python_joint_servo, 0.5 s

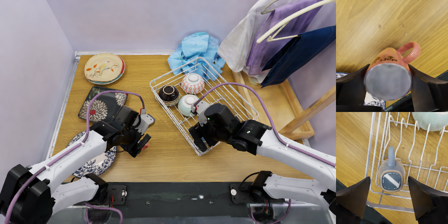R joints 49 65 46 -31 5 4, 195 -92 127, 47 43 -77, 69 -73 1, 69. L joints -33 66 37 -36 5 10, 186 179 60, 30 -29 -91, -69 -72 0, 67. Camera -111 42 853, 49 -1 -87, -1 -100 0
right.servo_j([0.860, 1.134, 0.806, -0.549, 0.079, 0.061])
right.gripper.move(0.069)
left.servo_j([-0.574, 1.146, 0.640, -0.630, 0.088, 0.171])
left.gripper.move(0.067)

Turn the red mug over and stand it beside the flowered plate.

right.servo_j([0.845, 1.143, 0.764, -0.510, 0.068, 0.049])
right.gripper.move(0.070)
left.servo_j([-0.574, 1.149, 0.640, -0.629, 0.088, 0.171])
left.gripper.move(0.026)
